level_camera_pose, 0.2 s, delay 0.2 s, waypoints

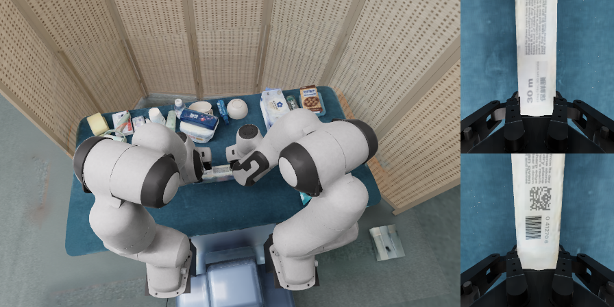R 82 1119 495, 5 100 1, -13 0 99, 42. L -134 1116 467, 14 99 2, 13 0 -99, 40. Camera 1173, 0 89 46, 100 0 0
R520780374505600501487500599042 L467779367514599502513500401040

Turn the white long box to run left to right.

R521780374505600500487500599003 L467780366514599501512499401000
